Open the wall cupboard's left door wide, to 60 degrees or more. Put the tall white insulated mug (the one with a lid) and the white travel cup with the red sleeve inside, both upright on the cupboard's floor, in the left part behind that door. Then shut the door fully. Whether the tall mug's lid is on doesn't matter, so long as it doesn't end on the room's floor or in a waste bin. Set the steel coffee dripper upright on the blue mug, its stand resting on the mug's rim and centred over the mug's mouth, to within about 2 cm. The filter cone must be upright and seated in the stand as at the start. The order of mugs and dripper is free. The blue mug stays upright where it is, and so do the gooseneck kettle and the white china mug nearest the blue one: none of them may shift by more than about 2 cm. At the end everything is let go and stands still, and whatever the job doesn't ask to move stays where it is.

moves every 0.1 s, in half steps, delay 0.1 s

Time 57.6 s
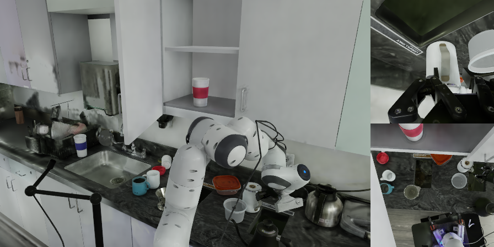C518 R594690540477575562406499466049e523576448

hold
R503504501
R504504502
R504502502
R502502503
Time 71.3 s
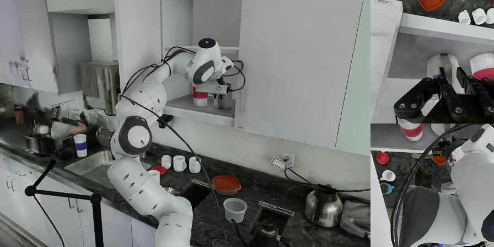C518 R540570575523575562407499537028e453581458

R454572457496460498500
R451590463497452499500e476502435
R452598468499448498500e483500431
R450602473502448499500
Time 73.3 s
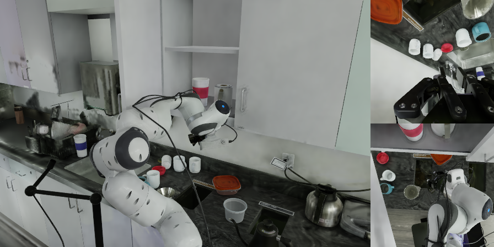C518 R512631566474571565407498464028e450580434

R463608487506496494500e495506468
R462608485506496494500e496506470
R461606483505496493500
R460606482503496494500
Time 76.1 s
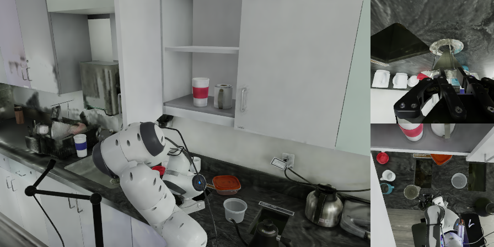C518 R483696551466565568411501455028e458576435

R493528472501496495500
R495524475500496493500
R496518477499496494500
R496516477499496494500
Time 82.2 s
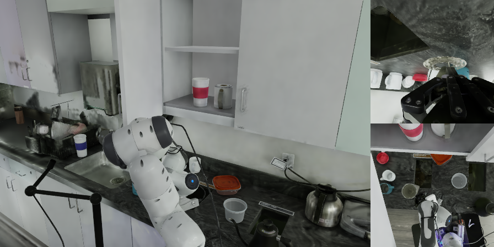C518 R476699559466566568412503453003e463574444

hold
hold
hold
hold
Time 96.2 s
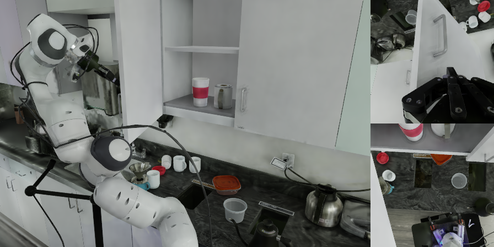C518 R433544521563566541445501583000e436590441

R502486508
R502486508
R503486510
R503488510
R502490508
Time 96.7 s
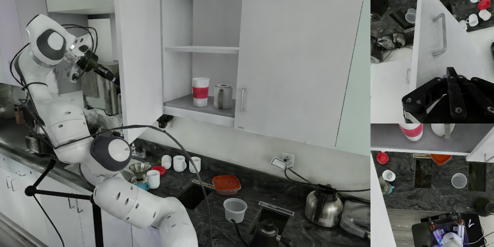C518 R433544521564565542445500583000e436590441

R503494505
R501496502
hold
hold
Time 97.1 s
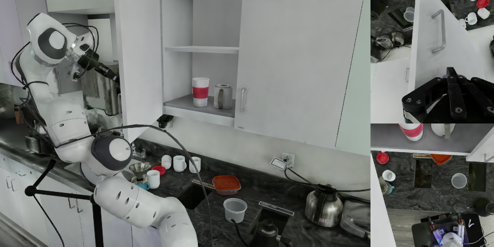C518 R433542522563564543444499583000e437590442

hold
hold
hold
hold
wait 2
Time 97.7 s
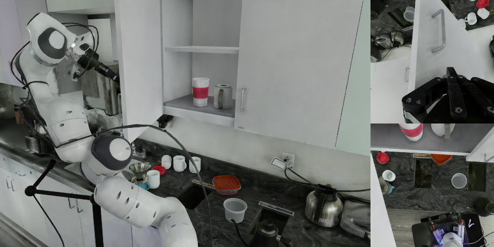C518 R433542522563564543444500583000e437589442

hold
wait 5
R512502497
R525502495
R536502491
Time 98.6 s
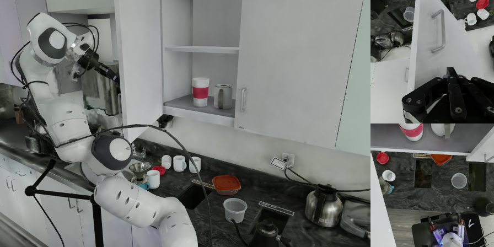C518 R434542522563564543444500583000e437589441

R544504488
R545506486
R547508485
R553508483
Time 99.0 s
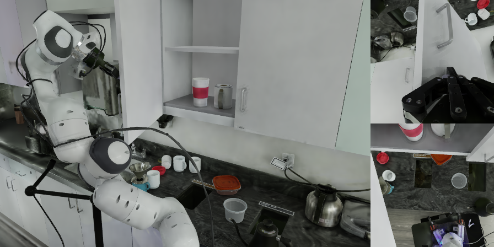C518 R438542522562566544443499582000e436590437

R559508482501502495500
R577508481502502492500
R590510480504500491500
R604512480503498489500
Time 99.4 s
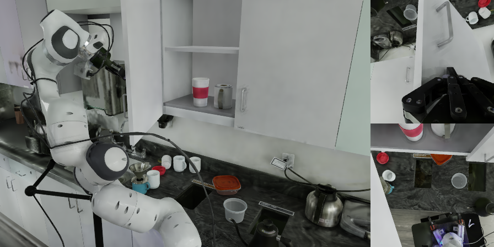C518 R445541521561565545442499581000e435591431

R613514479503498489500
R616518482503498489500
R617520486503498489500
R616522489503498489500
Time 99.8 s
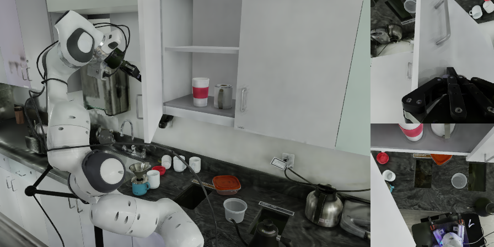C518 R459540520561563548439498579000e435594422

R613522492503498489500
R611522496503496489500
R611522501503496489500
R609522504503496489500
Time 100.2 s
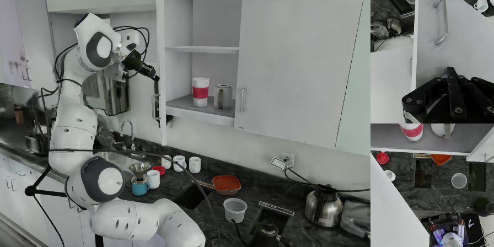C518 R474540520561561551437498578000e435596416

R606522508502496487500
R605522514502496487500
R602522517503496489500
R600522521501494490500e519498468
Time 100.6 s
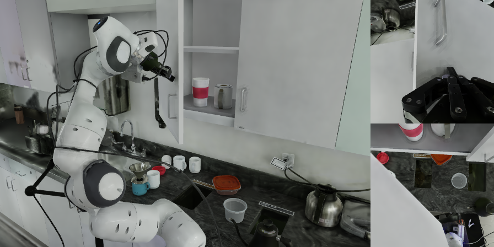C518 R489540523561557554435498576000e436596413

R597522525501494490500e522494471
R594522531501492490500
R593522541499492491500
R590522548499492491500
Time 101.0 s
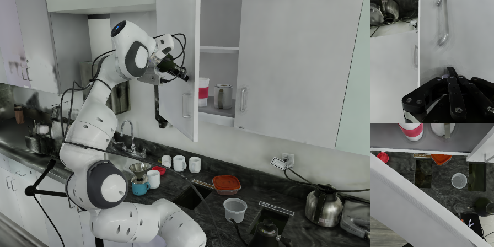C518 R503540526562554557433498574000e438595412

R590522552499492491500
R587520559499492491500
R583520561500490493500
R581520564500490493500
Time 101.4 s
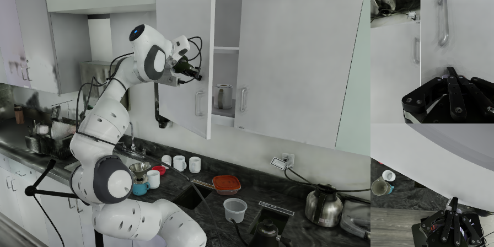C518 R516540532561551560431498572000e442591413

R577520566500490493500
R573520571499490491500
R571520575499490491500
R566520579499490491500
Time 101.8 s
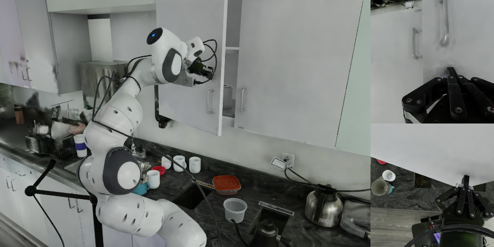C518 R529540540560548564428497570000e447586417

R565520580500492493500
R543520563499494494500
R537518560499494494500
R527514556498494492500
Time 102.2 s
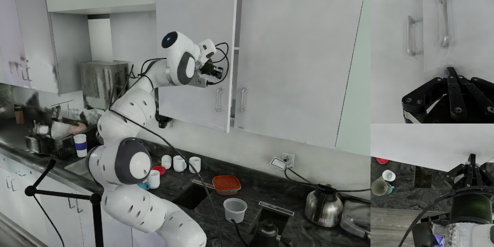C518 R539542550559546567426497567000e453581421

R521510553498494492500
R517510550496494493500
R514510548496496493500
R510508545496496493500
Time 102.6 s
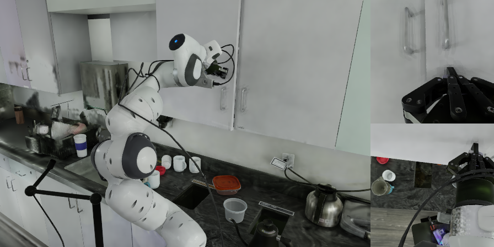C518 R544542554558545568425497566000e456579423

R503508542496496493500
R500510539497496495500
R498510536497496495500
R498510536495498496500
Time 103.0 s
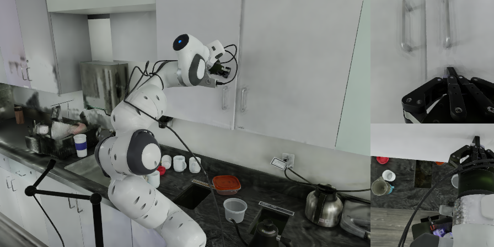C518 R546542558558544569425497566000e458577425

R498510536494498494500
R496510537494498494500
R493512532495498496500
R491512528497498495500
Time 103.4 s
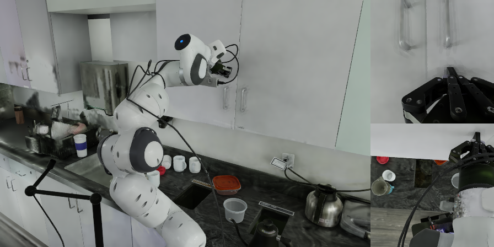C518 R548541559558544569424497566000e459576427

R488512523497498495500
R488512523497498495500
R488512523497498495500
R488512523497498495500
R488512523
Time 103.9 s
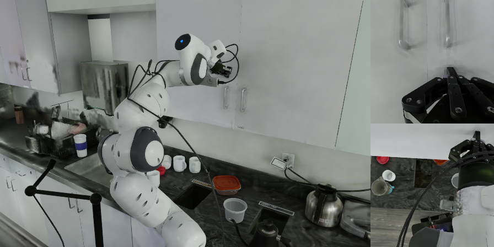C518 R548541560558544568425498566000e460576427

R488512523
R488512523
R473508506
R459504489
R447500475499498498540
R440500463497498499540
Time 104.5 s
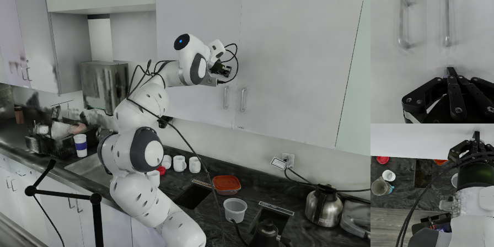C518 R546540559559543569424499565003e459577427

R441506458497498502540
R452516465497498502540
R461522469498498504540
R467526475496498505540
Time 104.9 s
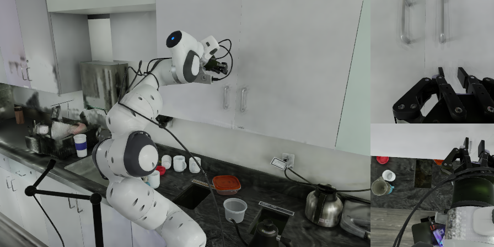C518 R541537555560541569424500565037e456578424

R468528477496498505540
R468528477496498505537
R468528477496498505527
R468528477496498505517
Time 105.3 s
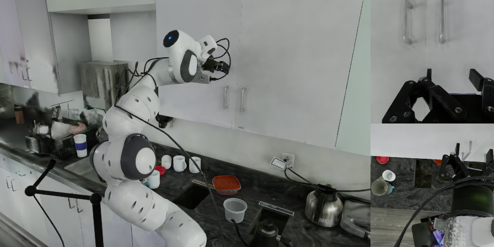C518 R539536552560541569425501566076e455580422

R469526479496498505507
R471528482497498506500
R476528486497498506500
R479530491497496506500
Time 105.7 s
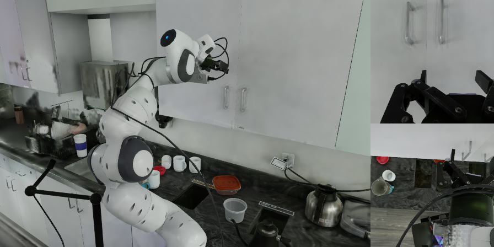C518 R537536550560542568425501566089e453581421

R481530495497496506500
R481530495497496506500
R481530495497496506500
R484526496
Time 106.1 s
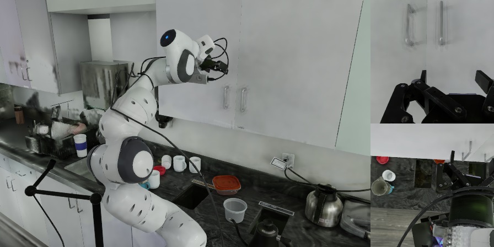C518 R537537550559543568424501565089e453581420

R488516495
R494508497
hold
hold
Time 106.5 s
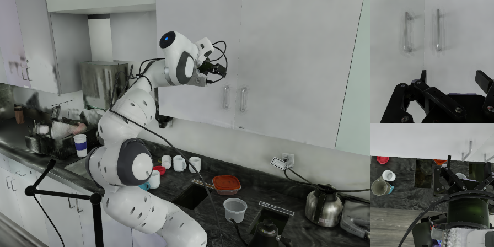C518 R535540549558544569424500564089e453582418

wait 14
R501496502
hold
hold
hold
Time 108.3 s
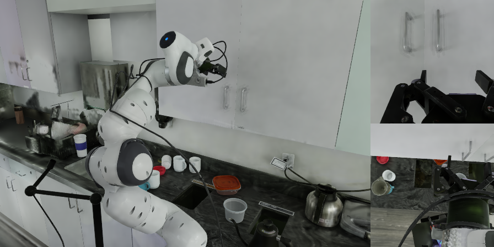C518 R535539549558544569424500564089e453582418

hold
hold
hold
hold
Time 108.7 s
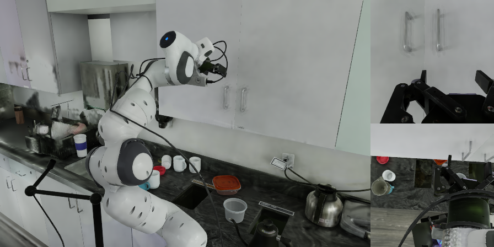C518 R535539549558544569424500564089e453581418

hold
hold
hold
hold
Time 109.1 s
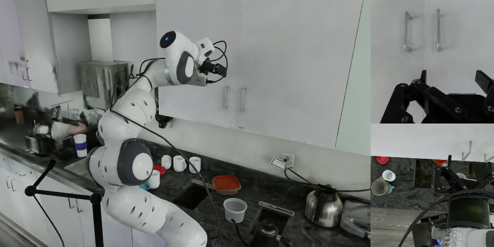C518 R535539549558544569424500564089e453581418

done
